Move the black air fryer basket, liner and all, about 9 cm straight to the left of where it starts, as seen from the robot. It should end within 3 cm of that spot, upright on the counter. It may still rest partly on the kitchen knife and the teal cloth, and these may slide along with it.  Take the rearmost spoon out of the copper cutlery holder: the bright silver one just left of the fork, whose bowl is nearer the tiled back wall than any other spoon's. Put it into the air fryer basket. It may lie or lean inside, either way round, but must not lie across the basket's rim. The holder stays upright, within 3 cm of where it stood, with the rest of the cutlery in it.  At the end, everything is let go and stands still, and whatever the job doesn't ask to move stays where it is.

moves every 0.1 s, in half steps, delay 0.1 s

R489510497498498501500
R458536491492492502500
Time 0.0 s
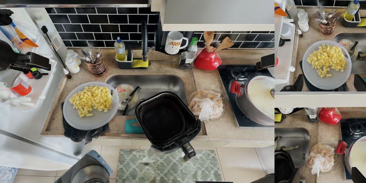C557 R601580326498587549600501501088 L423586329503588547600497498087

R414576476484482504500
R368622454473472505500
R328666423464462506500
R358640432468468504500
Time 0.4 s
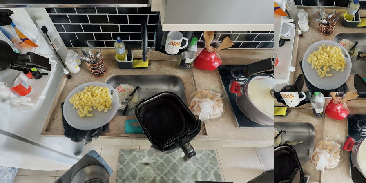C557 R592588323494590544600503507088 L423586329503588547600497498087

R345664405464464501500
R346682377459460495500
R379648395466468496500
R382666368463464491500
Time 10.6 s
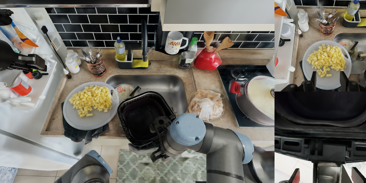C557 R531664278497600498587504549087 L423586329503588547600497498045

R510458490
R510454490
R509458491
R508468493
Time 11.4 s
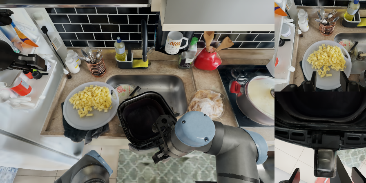C557 R533656277497600498587503549087 L423586329503588547600497498045

hold
R504498503
R505492509499498503500
R508484518498496505500
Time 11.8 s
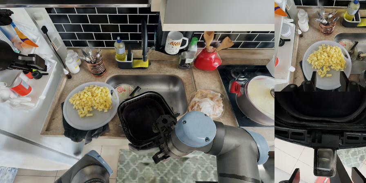C557 R533656277497600498587503549087 L423586329503588547600497498045

R513472532499492510500
R519462547499488514500
R527450558501484518500
R537438571503482521500
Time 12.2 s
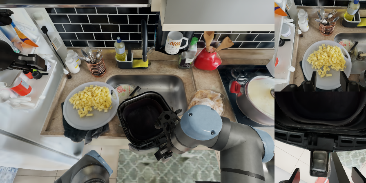C557 R535653280494600498586506551087 L423586329503588547600497498045

R546428580506480524500
R557418587510478526500
R569412592515476528500
R581406593520474528500
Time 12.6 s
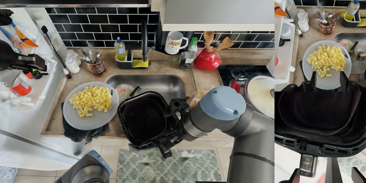C557 R540645289485599498580513558087 L423586329503588547600497498045

R589400592526474527500
R598398588530474525500
R606398581535474522500
R610398572537476518500
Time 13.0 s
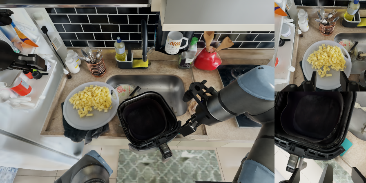C557 R552632301472596506571516569087 L423586329503588547600497498045

R610402563537478514500
R607408553537480509500
R599418544535482506500
R587428534531486503500
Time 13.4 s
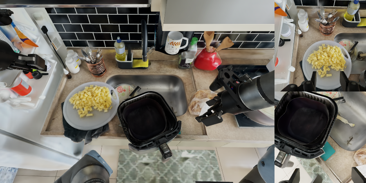C557 R563622308466593517564510576087 L423586329503588547600497498045

R573442524526488502500
R553456517519492501500
R535472510512494500500
R519482506507496501500
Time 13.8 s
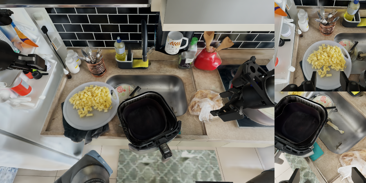C557 R572614311464590525560502580087 L423586329503588547600497498045

R511490503
R505496502
hold
hold
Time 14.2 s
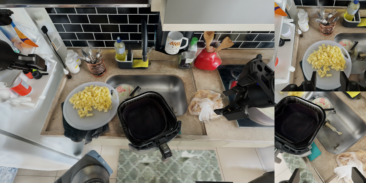C557 R574613311464589526559500581087 L423586329503588547600497498045

hold
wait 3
L499502503
L491510509499498503500
L485520522497496506500
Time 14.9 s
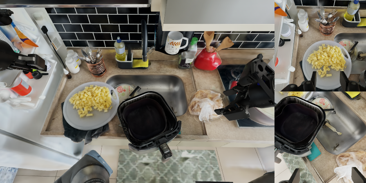C557 R574613312463589527559500581087 L423586329503588547600497498045

L475534537495494512500
L468546554494490515500
L464558572494486519500
L465568590497482524500
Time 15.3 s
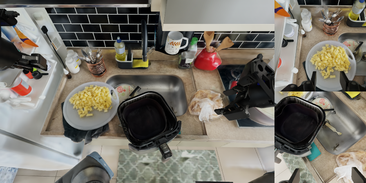C557 R574613312463589527559500581087 L420589333499589546600501500045

L471576605501480527500
L484582616505476529500
L500584625512474530500
L518586629519472531500
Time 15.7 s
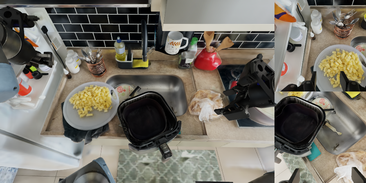C557 R574613312464589527559500581087 L416598345485588545599512508045

L540582626525470529500
L561580619533470527500
L579574607539470524500
L593568590543470520500
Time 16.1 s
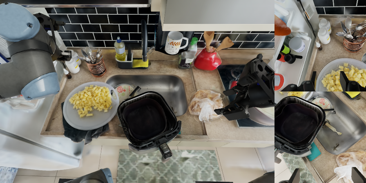C557 R574613312464589527559500581087 L419608361469581550595523522045

L603560571547472515500
L609554552549474510500
L608546534547476506500
L601538518545480503500
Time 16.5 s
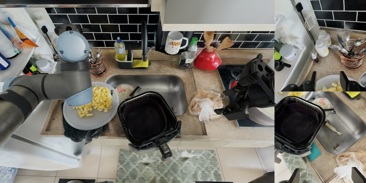C557 R574613312464589527559500581087 L431615371457568559590524537045

L590532506539482501500
L572524499532486501500
L553518496524490498500
L534512495515494499500
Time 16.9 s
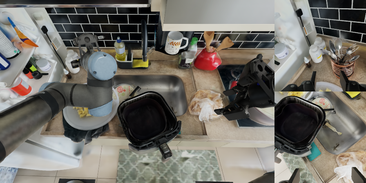C557 R574613312464589527559500581087 L442619372451557566586518548045

L519508497509496500500
L511506499
L506504499
hold
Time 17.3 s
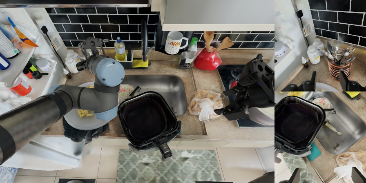C557 R574613312464589527559500581087 L445620372450554568585515550045

hold
hold
hold
hold
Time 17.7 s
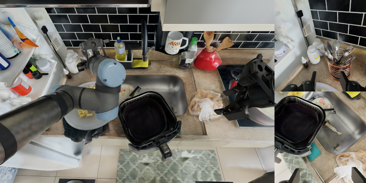C557 R574613312464589527559500581087 L445620372450554568585515551045

hold
L498500508
L494506535496496497500
L488516573491490496500
L481526615487482493500
L472542652482476492500
L461556679479470491500
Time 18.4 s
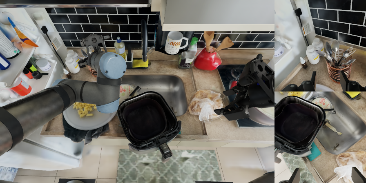C557 R574613312464589527559500581087 L444622379448556564583516553045

L454572694476466490500
L447584695475462491500
L443590684476462493500
L444590663478466494500
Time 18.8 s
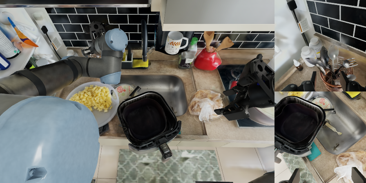C557 R574613312464589527559500581087 L440630401443564551576518562045

L449582635482470496500
L459564600487478498500
L473544563492486498500
L483526536496492500500
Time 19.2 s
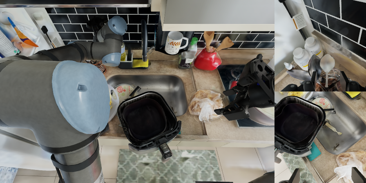C557 R574613312464589527559500581087 L434640418438569538568522570045

L490512519
L494506510
L496502505
L497500504
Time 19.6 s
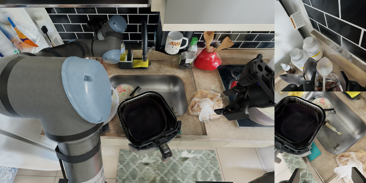C557 R574613312464589527559500581087 L432643422438569536567523571045

hold
hold
hold
hold
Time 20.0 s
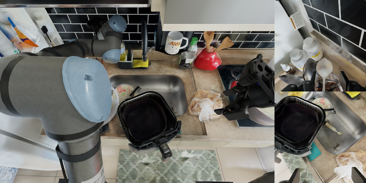C557 R574613312464589527559500581087 L432643422437569536566523571045

hold
L492508502495500496500
L484516504492500493500
L484516504492500493500
L481520506491500491500
L481522506490500490500
L481522506490500490500
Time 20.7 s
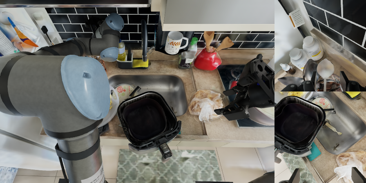C557 R574613312464589527559500581087 L430645423440572533567524571045

L481522506490500490500
L481522506491500491500
L483522507491500491500
L485518506492500493500
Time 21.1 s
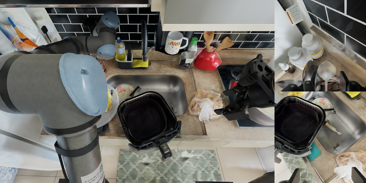C557 R574613312464589527559500581087 L428647423442576530568524570045

L487518505494500494500
L487516505495500496500
L489514506
L491514505
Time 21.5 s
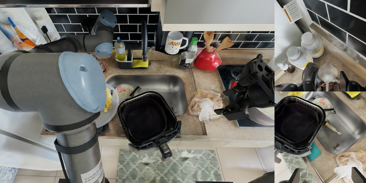C557 R574613312464589527559500581087 L426649424444578528568524569045

L491514505
L493512504
L493512504
L495510503
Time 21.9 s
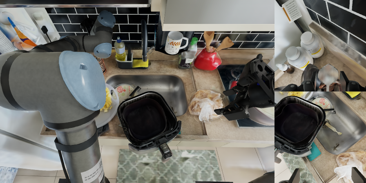C557 R574613312464589527559500581087 L425650424444578527568524569045

L496510505
L495510503
L495508503
L495508503
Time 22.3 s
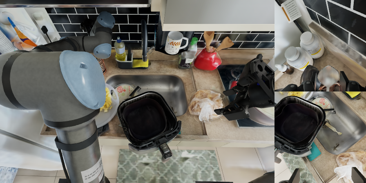C557 R574613312464589527559500581087 L424651425444578527568524569045

L496508502
L497508504
L497508504
L496508502
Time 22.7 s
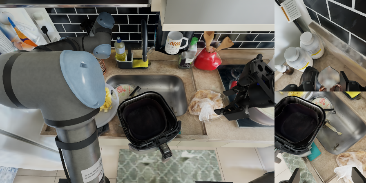C557 R574613312464589527559500581087 L423652425444578527568524569045

L496508502
L496508502
L496508502
L496508502
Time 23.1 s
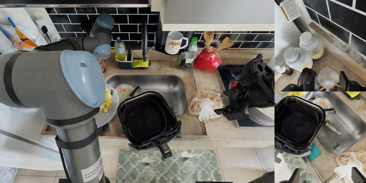C557 R574613312464589527559500581087 L423653425444578528568524569045

L498506501
L500504500
hold
hold
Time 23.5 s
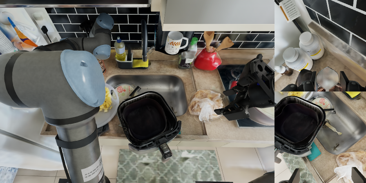C557 R574613312464589527559500581087 L422653426444578528568524569045

hold
L500502500500500500460
L500502500500500500460
L500502500500500500460
hold
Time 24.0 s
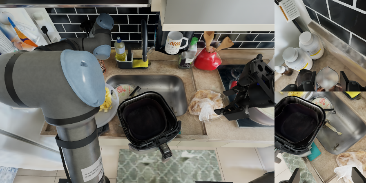C557 R574613312464589527559500581087 L422654426444578528568524569041

L500500500500500500463
L500500500500500500463
L500500500500500500463
hold
